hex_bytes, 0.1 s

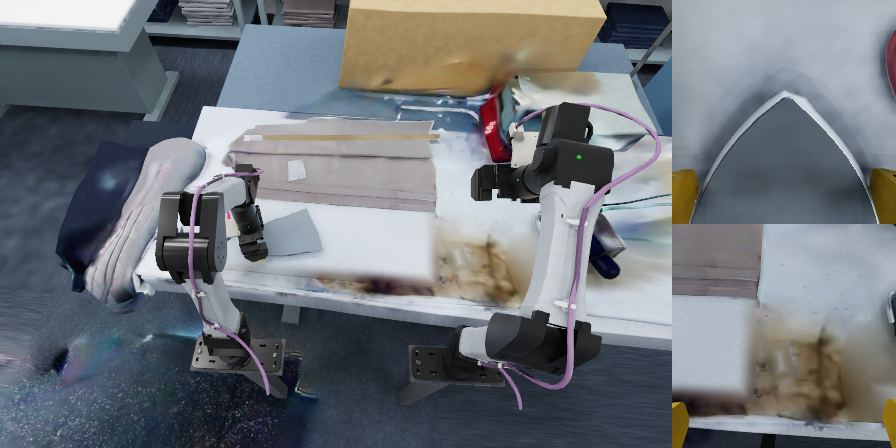R 331 610 430, 4 88 47, 100 -2 -4, 93. L -222 908 469, 0 100 -3, -28 3 96, 84. Camera 926, 0 87 50, 100 0 0

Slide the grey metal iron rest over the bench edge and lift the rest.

8008008008008008000008028027FB80C800800335
